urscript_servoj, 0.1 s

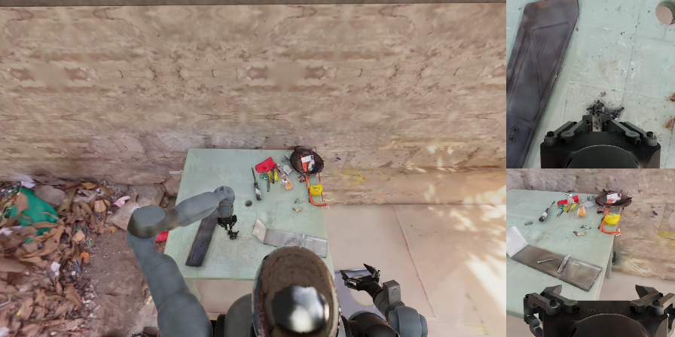R joints -118 72 69 135 26 -29 -30, 292 -326 176, 77 23 -59, 25 -97 -4, 103. L joints -26 -55 86 -77 -162 33 -55, 522 197 41, 0 0 -100, 16 -99 0, 11. Camera -84 56 1256, 64 1 -77, 1 -100 -1
servoj([-2.0649, 1.2534, 1.2075, 2.3555, 0.4623, -0.5061, -0.5311]) # right
rq_move(0) # right
servoj([-0.4611, -0.9571, 1.4985, -1.3421, -2.8238, 0.5717, -0.9632]) # left
rq_move(227) # left

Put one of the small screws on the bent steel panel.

servoj([-0.4471, -0.9573, 1.4777, -1.3502, -2.9074, 0.4420, -1.0205]) # left
rq_move(230) # left
